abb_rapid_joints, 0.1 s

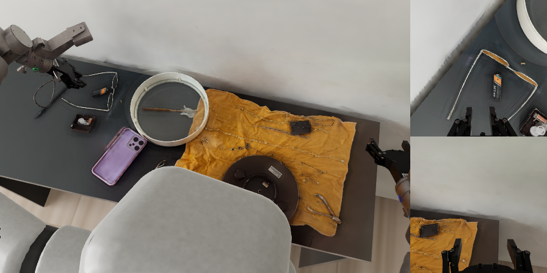R joints -23 29 24 -124 23 49 18, 426 -353 179, 81 14 -57, 16 -99 0, 70. L joints -47 69 62 -68 -27 26 -55, 461 465 59, 25 -27 -93, -73 -68 0, 26. Camera 19 -18 1023, 35 9 -93, 25 -97 0
T_ROB_R: MoveAbsJ [-23.3,29.1,23.9,-124.3,22.8,49.4,17.9], vmax, fine, tool0;
T_ROB_R: g_MoveTo 70.2;
T_ROB_L: MoveAbsJ [-46.7,68.6,62.3,-67.5,-26.7,25.8,-55.4], vmax, fine, tool0;
T_ROB_L: g_MoveTo 25.8;

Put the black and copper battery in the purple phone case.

T_ROB_L: MoveAbsJ [-45.4,69.4,62.3,-72.9,-27.8,27.7,-53.4], vmax, fine, tool0;
T_ROB_L: g_MoveTo 25.4;
